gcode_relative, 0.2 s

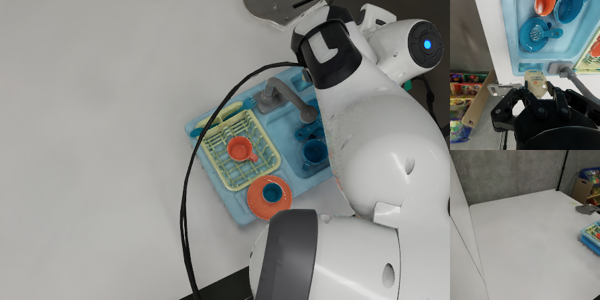R 563 -413 188, 39 9 -92, -7 100 6, 53. Camera 284 -49 1097, 22 -11 -97, -45 -89 0

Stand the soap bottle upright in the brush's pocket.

G91 G1 X1.6 Y0.9 Z-5.5 A0.1 B-0.3 C-0.5 S12.8
